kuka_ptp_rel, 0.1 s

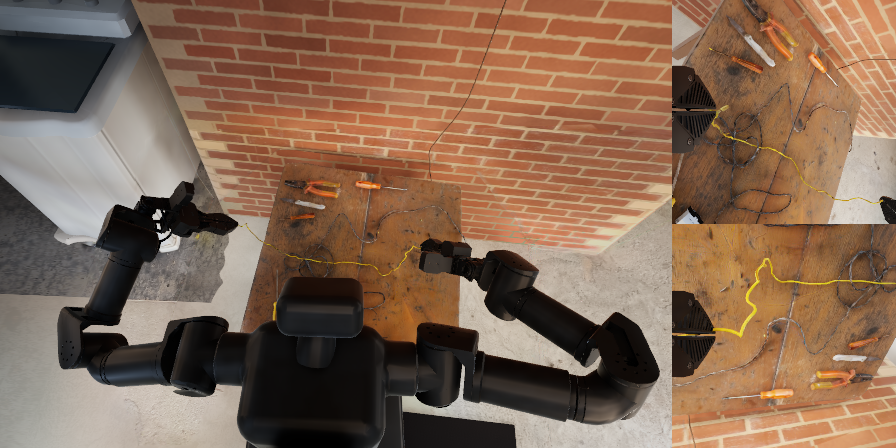R joints -46 -113 62 -146 -30 19 20, 388 -286 235, 56 33 -76, 82 -10 56, 2. L joints 0 65 19 -120 29 47 -73, 415 281 275, 28 -68 -68, -93 -37 0, 2. Camera -161 -43 1319, 49 2 -87, 4 -100 0

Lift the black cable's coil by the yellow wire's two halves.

R: PTP_REL {A1 -1.61, A2 0.54, A3 -1.24, A4 -0.97, A5 -4.18, A6 3.24, A7 -1.44}
R: GRIP(0.0)
L: PTP_REL {A1 -0.07, A2 0.52, A3 1.69, A4 -0.01, A5 0.46, A6 1.21, A7 -0.63}
L: GRIP(0.0)
